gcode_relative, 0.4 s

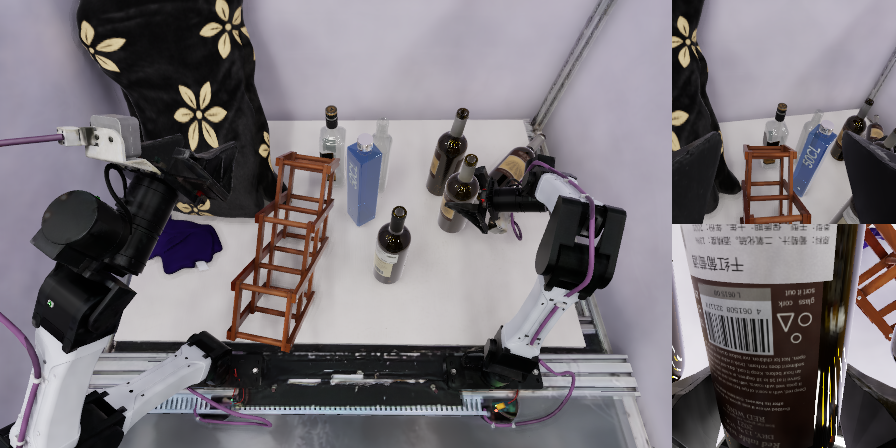R 385 -240 157, 29 84 -46, -95 30 -6, 74. L 213 214 538, 94 -30 16, -33 -93 19, 84. Camera -160 12 968, 49 3 -87, 1 -100 -3

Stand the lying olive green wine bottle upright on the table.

T1 G91 G1 X-2.6 Y0.6 Z-13.1 A-0.1 B1.6 C-0.1 S32.9
